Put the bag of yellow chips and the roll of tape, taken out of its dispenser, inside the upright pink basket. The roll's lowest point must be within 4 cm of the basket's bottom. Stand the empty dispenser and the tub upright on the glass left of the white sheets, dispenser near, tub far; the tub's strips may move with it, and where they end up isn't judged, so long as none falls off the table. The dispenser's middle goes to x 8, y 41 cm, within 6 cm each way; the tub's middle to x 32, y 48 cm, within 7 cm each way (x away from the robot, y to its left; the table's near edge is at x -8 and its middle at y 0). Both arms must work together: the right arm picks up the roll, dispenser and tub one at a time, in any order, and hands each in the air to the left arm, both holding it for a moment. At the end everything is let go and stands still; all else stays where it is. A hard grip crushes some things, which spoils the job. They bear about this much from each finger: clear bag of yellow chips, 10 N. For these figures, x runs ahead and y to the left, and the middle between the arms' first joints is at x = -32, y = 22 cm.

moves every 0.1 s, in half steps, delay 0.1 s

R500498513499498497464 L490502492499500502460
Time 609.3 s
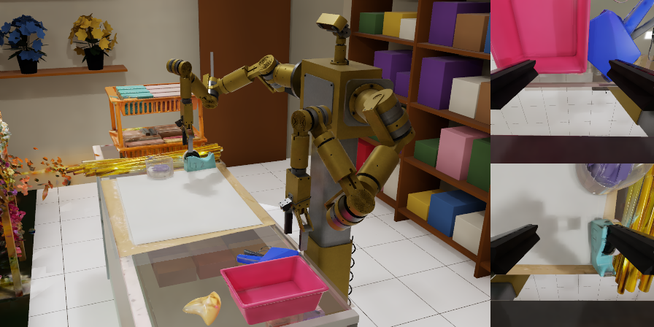C520 R433686800499600501467499594091e458634845 L537687580499600500467500595092e575640554

R502498529500498494464 L479502482499498504460
R501496562500496487474 L461506462499498504460e520472475
R502494586501492481493e505448580 L442508444497498508469e521466472
R500492600503494480500e507438586 L425508415494494511485
R497488607503494480500 L410512409496494511495
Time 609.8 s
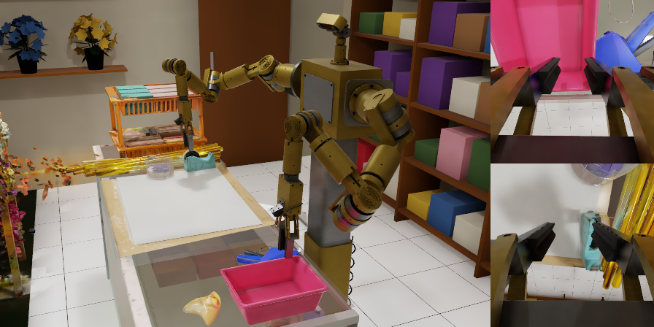C520 R433685814510599500458504591054e458629854 L524690569493600498469499595030e577636551

R500490577501498485500 L406514408497494509500
R502494548502502490500 L404514407496494511500
R502498524502500494500 L402514407496496511500
R503498510e501480513 L404514407496496511500
R503498503e503478516 L417510425497496509500
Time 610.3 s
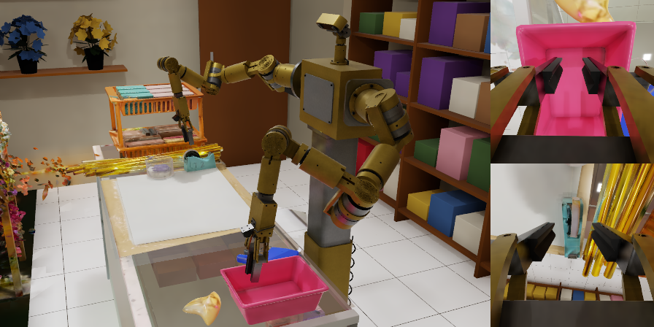C520 R433684823518598501455507589054e459622862 L499694545483598495467500594029e574632551

R501498509 L431506438497496508500
R502498507 L451502459498496506500
R504498506 L468500476
L483498489
L492496497
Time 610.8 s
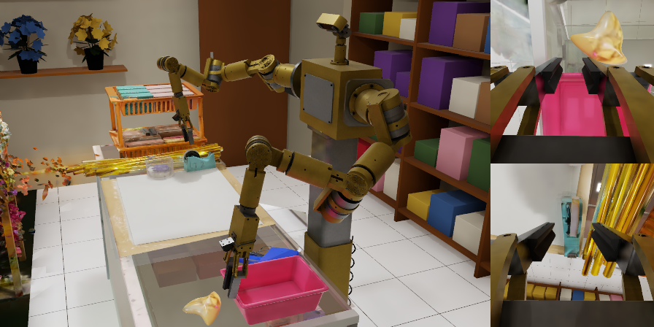C520 R433684824517598501456507589054e460620864 L488696535480598493466500594029e568629553

L496496500
L498496499
L498496499
L498496499
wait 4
R500510500 L494510498499500502470
R501520503497500501500 L493520495499500502470
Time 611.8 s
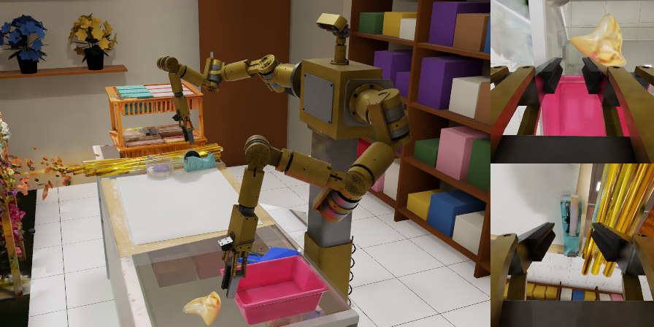C520 R433684824518598501456507589054e460620865 L487696534479597493466500594018e568630553

R507532505 L489546490500500500482
R508538507497502501500 L481566487
R509538505e516502525 L488570491
R510538508 L493566495
R509530505503500499460 L489556500
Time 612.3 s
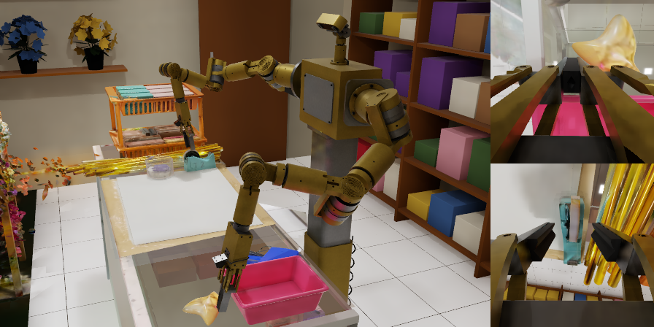C520 R434693824517599498457509590054e463621869 L483710532478597492465499594000e566632556

R507524505501500498460 L483544506
R504512501500500500460 L465522515
R503504503500500500477 L453508519
R500502500500498500489 L443498522
R500502500500500500489 L445498522
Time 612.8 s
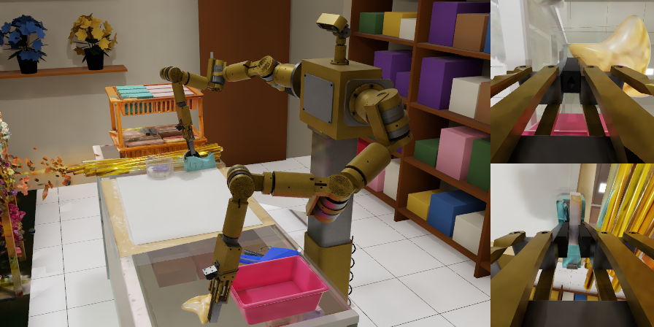C520 R435696825517599498457509590012e464622871 L475716534479598492465500594000e559632562

R500500500500500500489 L454496520
L467496515
L483490506
L495482502
L503468510501498498500
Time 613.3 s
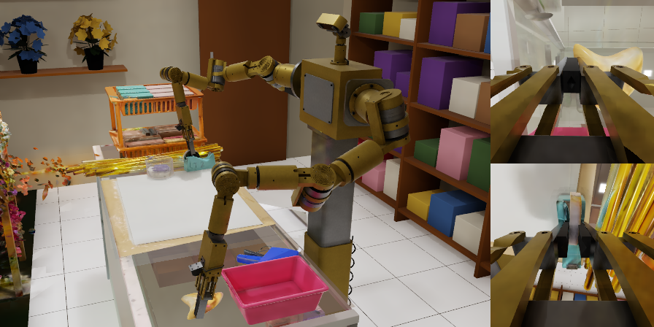C520 R435696825517599498457509590012e464622871 L468715537479598493465500594000e550628568

L506454517501496496500
L505468544502488494540
L502486569505482491540
L503498578506484489540
L502500575506484489540
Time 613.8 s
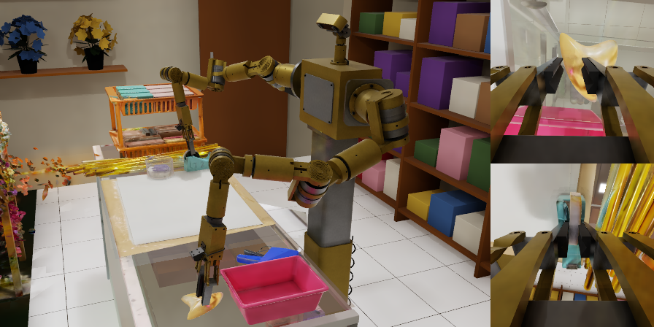C520 R435696825517599498457509590012e464622871 L470709549487599494454499589042e547626571

L500516553503490492540
L498528529501496496537
L501530513501498498520
L502526505501500498508
L502514501
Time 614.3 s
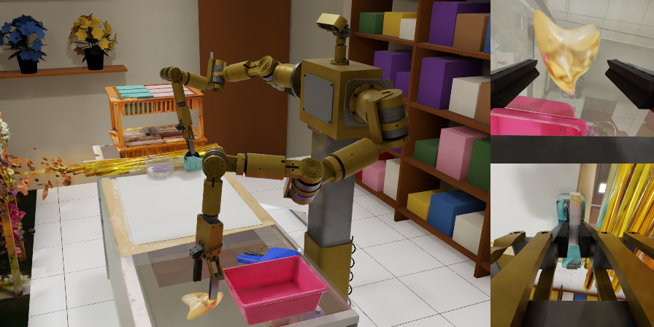C520 R435696825517599498457509590012e464622871 L470713556491599495449500586090e544627576

hold
hold
hold
L504504500500502500500
L506506500499504502500
L514514497499510502500
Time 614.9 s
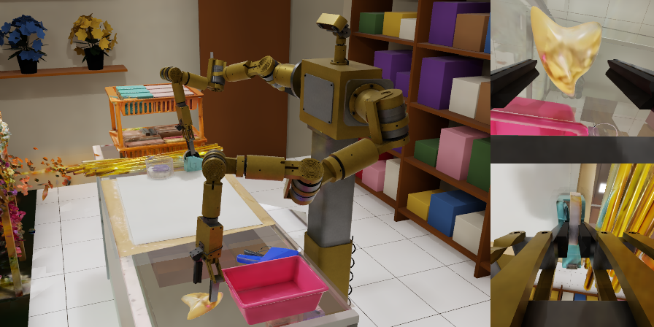C520 R435696825517599498457509590012e464622871 L471715557491599495451500587090e545628575

L519520494499514502500
L513528494497508501500
L507534494
L498526495
L488516493
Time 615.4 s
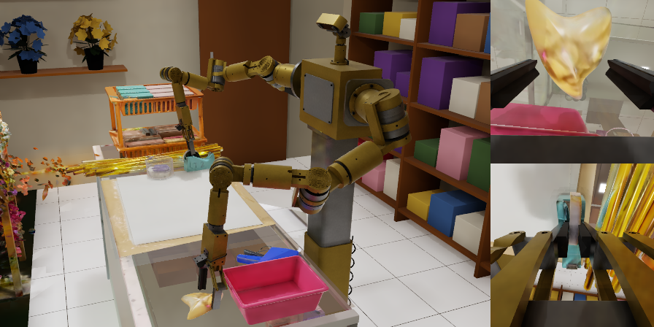C520 R435696825517599498457509590012e464622871 L473721555489599495456500590090e548632573

L485508494
L486502497
L492500497
hold
hold
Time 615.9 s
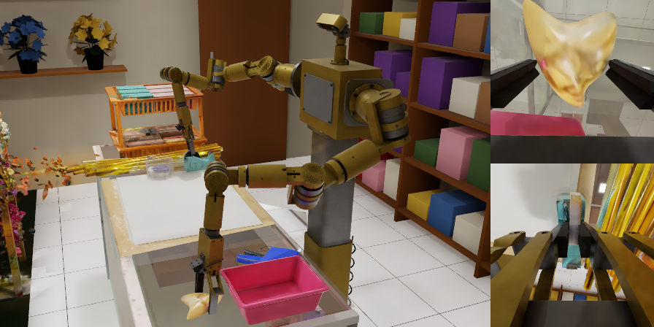C520 R435696825517599498457509590012e464622871 L470722554490599494456500590090e545631576

hold
R500490500 L500504500
R500482500 L499506502
R497470501 L502504501500500500496
R496462500 L500498500
R496458500 L500496500500500500491
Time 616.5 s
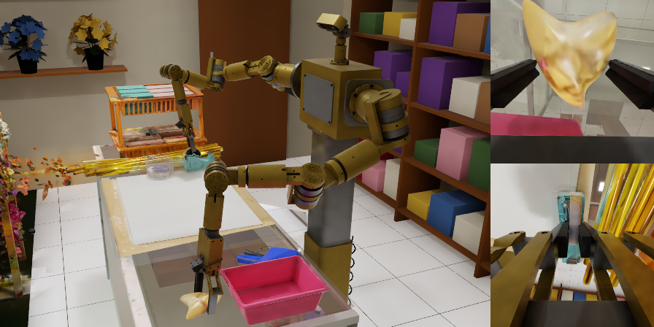C520 R436691826518598499456508590012e463620870 L470722554489599495456500590088e545631576

R496458500 L500494500500500500493
R496458500 L501486498500500500495
R496458500 L501480498
R496466499 L492460497
R496474499 L487442495499500504500
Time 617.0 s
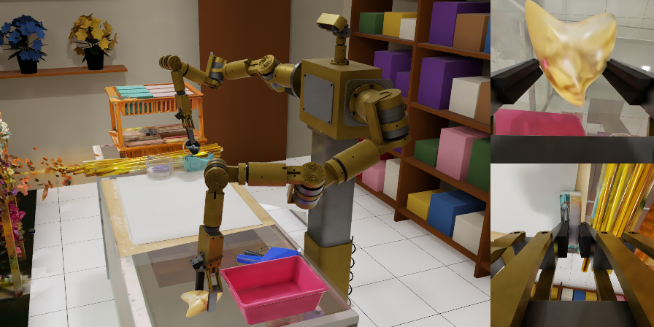C520 R435681827517598499456508590012e462617869 L470718554490599495456500590082e545629575

R498488499e499482502 L483422494498500506500e499472485
R498496499e502482507 L486412493498500506500
R499498502 L488414493
L492426497
L494450498
